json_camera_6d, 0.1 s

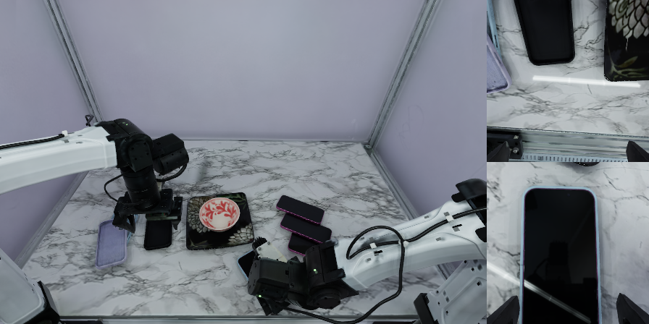R 72 289 612, -22 35 91, 85 -39 35, 78. L -209 151 601, -3 78 63, 99 -5 10, 94. Camera 652, 2 -77 -64
{"right": {"position": [0.072, 0.289, 0.612], "rotation": [-0.475, -0.855, 0.208, 0.851, -0.387, 0.355], "gripper": 0.078}, "left": {"position": [-0.209, 0.151, 0.601], "rotation": [-0.106, -0.629, 0.771, 0.994, -0.045, 0.100], "gripper": 0.094}}

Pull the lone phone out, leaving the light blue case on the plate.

{"right": {"position": [0.066, 0.273, 0.593], "rotation": [-0.299, -0.948, -0.108, 0.873, -0.318, 0.370], "gripper": 0.091}, "left": {"position": [-0.209, 0.151, 0.601], "rotation": [-0.106, -0.630, 0.770, 0.994, -0.047, 0.098], "gripper": 0.094}}
